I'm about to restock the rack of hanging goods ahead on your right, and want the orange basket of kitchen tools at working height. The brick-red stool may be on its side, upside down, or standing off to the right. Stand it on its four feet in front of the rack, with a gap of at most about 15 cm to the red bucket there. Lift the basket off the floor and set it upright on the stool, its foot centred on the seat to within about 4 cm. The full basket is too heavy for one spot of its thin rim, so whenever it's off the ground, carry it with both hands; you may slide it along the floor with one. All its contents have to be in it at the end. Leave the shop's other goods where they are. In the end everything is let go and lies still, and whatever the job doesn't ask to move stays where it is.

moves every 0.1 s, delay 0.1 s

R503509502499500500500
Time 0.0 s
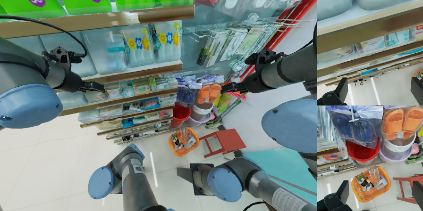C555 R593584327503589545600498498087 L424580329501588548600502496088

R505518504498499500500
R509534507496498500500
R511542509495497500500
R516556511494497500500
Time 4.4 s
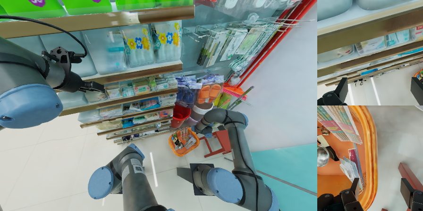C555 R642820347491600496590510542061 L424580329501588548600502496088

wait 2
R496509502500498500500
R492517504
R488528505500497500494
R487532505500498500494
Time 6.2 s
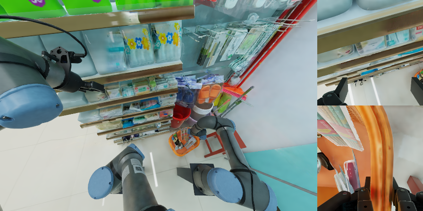C555 R636845348491599495589510545028 L424580329501588548600502496088

R501498501500500500472
R501498502
R501498502
R501498502
R501499502
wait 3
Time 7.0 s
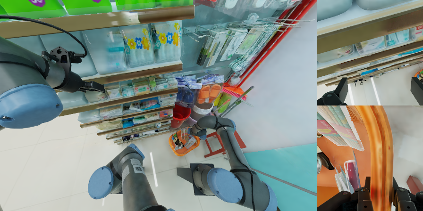C555 R636844348491599495588510545028 L424580329501588548600502496088

R494500492500502500490
R488500485500504500490
R476500473500507500490
R470500467500509500490
R463501461500510500490
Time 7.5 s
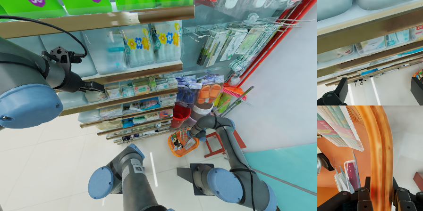C555 R631844343491600496591510540028 L424580329501588548600502496088

R461501460500510500490
R457502459499510501490
R457501461499510501490
R455502464499509501490
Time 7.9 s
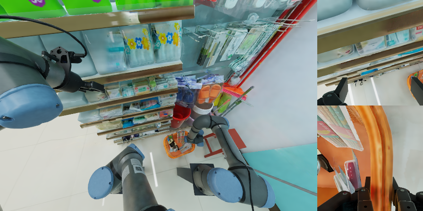C555 R617844329491600498596510528028 L424580329501588548600502496088

R454502465499508500490
R452502469499507500490
R450501471500506500490
R448501476500505500490
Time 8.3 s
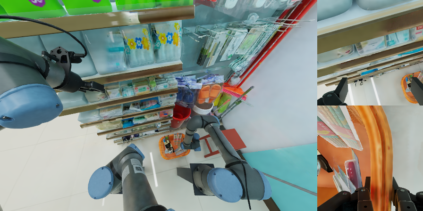C555 R601844318490600499598510518028 L424580329501588548600502496088

R448501478499505500490
R447501482499504500490
R447501484499503500490
R446501487500502500490
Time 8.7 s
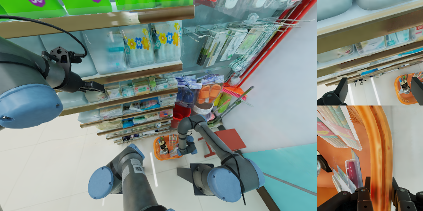C555 R581844312490600499599510512028 L424580329501588548600502496088

R446501490
R446501492500501500490
R446501493
R446501495
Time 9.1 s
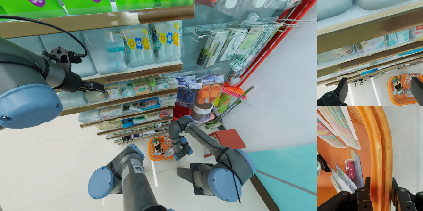C555 R561844309490600499599510510028 L424580329501588548600502496088

R446501497
R446500498
R445500499
R445500500500498500490
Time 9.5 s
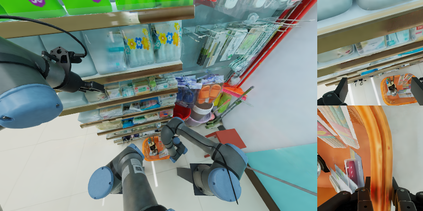C555 R542844308490600499599510510028 L424580329501588548600502496088

R445500501
R445500501500496500490
R444500501499496500490
R445500501499495500490
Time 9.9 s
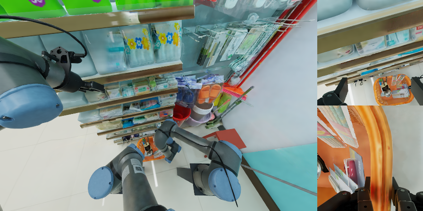C555 R522844309490600499599510513029 L424580329501588548600502496088

R445500501500495500490
R448500502500495500490
R450500502500495500490
R458500502500496500490
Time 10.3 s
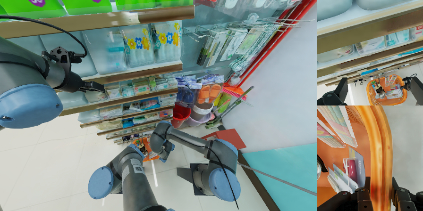C555 R502844310491600498598510519029 L424580329501588548600502496088

R464500500500496500490
R476500500500497500490
R482500500
R500500500500500500490
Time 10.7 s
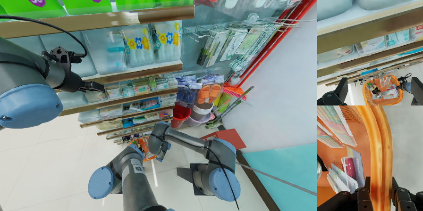C555 R493844310491600498597510522028 L424580329501588548600502496088

R500500500
R515499500
R503501500
R502501499
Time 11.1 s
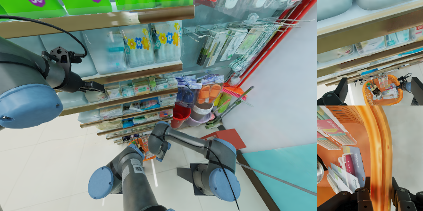C555 R493843311490599498597510522028 L424580329501588548600502496088

R502501499
R502501499
R502501499500500499526
R502501499500500499526
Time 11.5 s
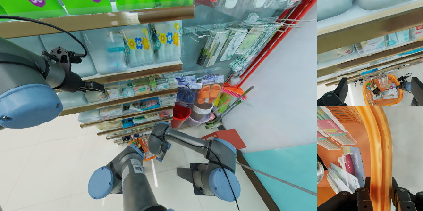C555 R493843311490599498597510522028 L424580329501588548600502496088

R502501499500500499526
R500501499500500500519
R500501499500500500506
hold
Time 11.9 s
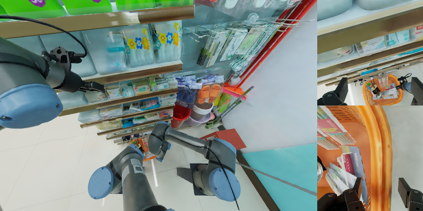C555 R493844311491600498597509522055 L424580329501588548600502496088

hold
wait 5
R501489500
R502478500
R510462502 L497509496
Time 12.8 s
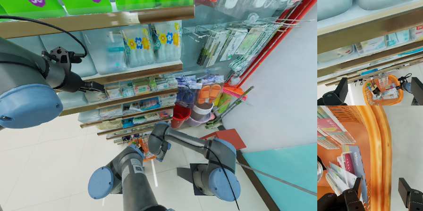C555 R494842310491600498597509522055 L424580329501588548600502496088

R517456505501500499500 L494517492499500500500
R537465507503501496500 L485541482497499499500
R548479509504501494500 L479557475495499499500
R560491510505501491500 L475570470494498498500
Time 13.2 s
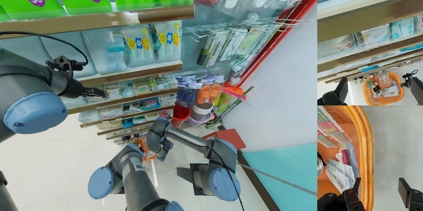C555 R502829312494600500597506522055 L420590325501589546600501496088

R561492511505500490500 L475569471494499498500
R566492511506499488500 L475570471494498498500
R570491511506499487500 L475570472494498498500
R575489512507498485500 L476568475494497497500
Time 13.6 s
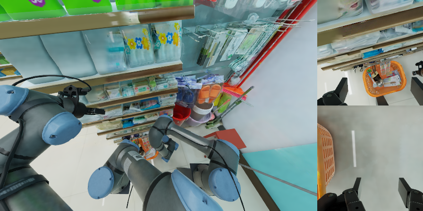C555 R526826315507599507597491522055 L411616314502592539600498498088

R578488512507497484500 L477565478494497496500
R580486512507495483500 L480559483494496495500
R581484511507495482500 L482554487495496494500
R580483511507495482508 L484550491495496494493
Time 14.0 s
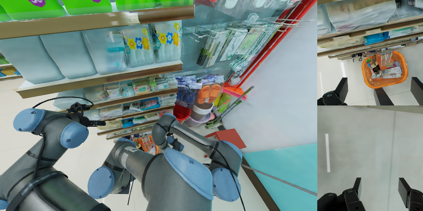C555 R554822320527595517592470524055 L403639307506594532600493503088

R580482510507495483508 L485549492496496493493
R580482510507495484512 L486551491496496493490
R581481509507495484500 L485553490496496493500
R580481508507495484508 L484560488496497493494
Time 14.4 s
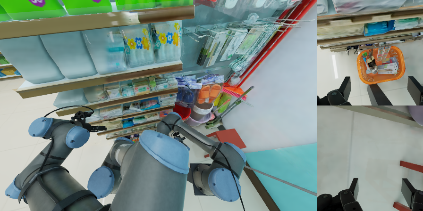C555 R583815324545585528582449526065 L398657304512595528598485509079

R580481507507495484500 L483565487496496493500
R577482506507496484507 L483572484497496493494
R575483506506497485500 L483575483497497494500
R567485504505497486506 L484576482497498494495
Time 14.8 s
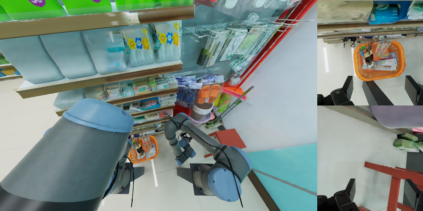C555 R611808327559572538568431525073 L391681299519595524596477514073

R563486502505497488500 L485574482497498495500
R555487500505498488505 L487573482497498496495
R553487499505499489500 L487572482497499496500
R548488498504499489505 L488574482497499496495
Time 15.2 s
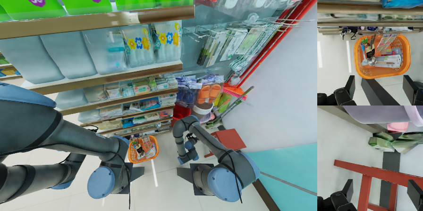C555 R633803328568559545556420522078 L386708292524595521595472517068

R547488496504499489500 L487576482497499496500
R543488494504500489505 L490578483497499497500
R542487492504500489500 L490578484496500497500
R538487490504500489500 L493579485496500498500
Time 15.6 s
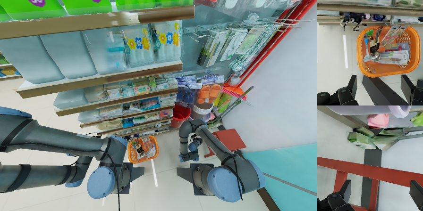C555 R650798327574546548544412517083 L381736286528594518593469519064

R535486488503500488500 L494579486496500498500
R530486485503501488500 L498580489496500499500
R528485483504502488500 L498579490495500499500
R522485478504502488500 L503580494494501499500
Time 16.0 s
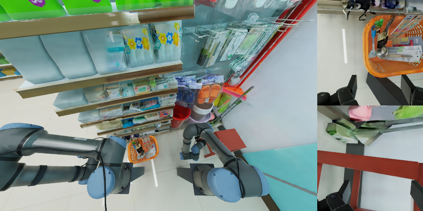C555 R662793323580532550530406513084 L379765281529595513593468521064

R518484475504502488500 L505580496494501500500
R511482470504503488500 L511580502493502501500
R507481467504504488500 L514579504492502501500
R499480463504505488500 L519575510492502501500
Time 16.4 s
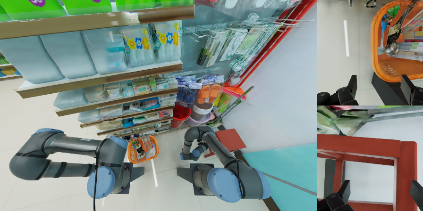C555 R668787314586517549516401506084 L381794281529596505593471522064

R494480462504505489500 L521571512492502502500
R491482464504504491500 L522561514493502502500
R492484467503504493500 L520554513493502502500
R500489481501503495500 L515534509495501501500
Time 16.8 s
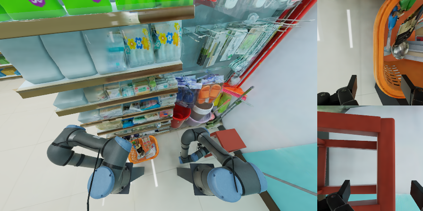C555 R666780300590503544503400500084 L388819285527596495594475522064

R508493492500502497500 L510521505497501501500
R512498501 L504507501
R509499503 L502504501
R505500503
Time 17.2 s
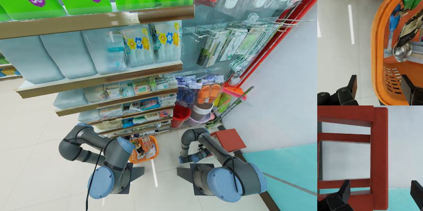C555 R668777297591499542499400500084 L391827287526596491595477522064

R502499502
hold
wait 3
R507500507
R513499513
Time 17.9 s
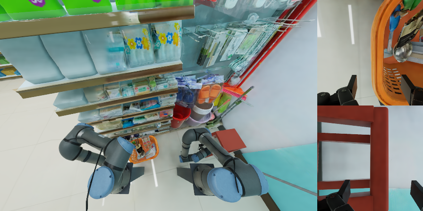C555 R669777298591499542499400500084 L391827287526596491595477522064

R523499521
R527498524
R532499522
R532499519
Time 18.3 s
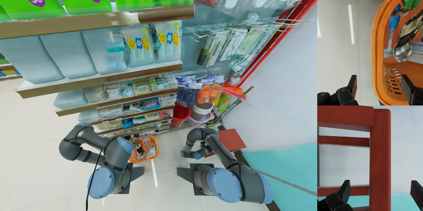C555 R677777305591499542499400500084 L391827287526596491595477522064

R530500515
R528500514
R521500510501501500495
R516499507501501500495
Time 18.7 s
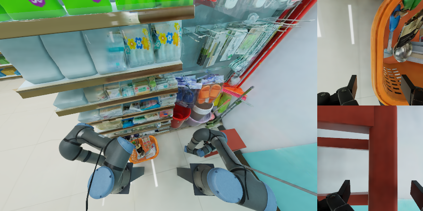C555 R688777311591499542499400500084 L391827287526596491595477522064

R508499503500500500460
R504500501500500500460
R501500500500500500460
R500500500500500500460
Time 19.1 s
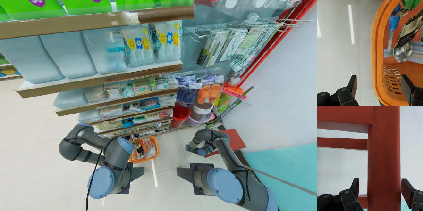C555 R691777312591499542499400500054 L391827287526596491595477522064

R500500500500500500460
R500500500
R500500500
R499498498
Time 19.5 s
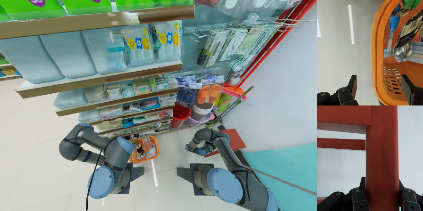C555 R691776312591499541499400499041 L391827287526596491595477522064

R499498499500500500514
hold
hold
R500489502500500499460
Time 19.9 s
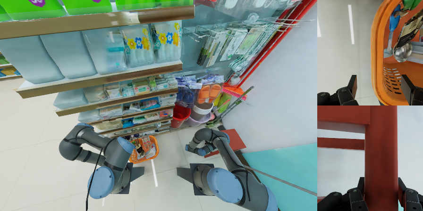C555 R690776312591499541499400500050 L391827287526596491595477522064

R499479502500500499460
R495468507500501501460
R491463512500502504460
R484460522500504509460
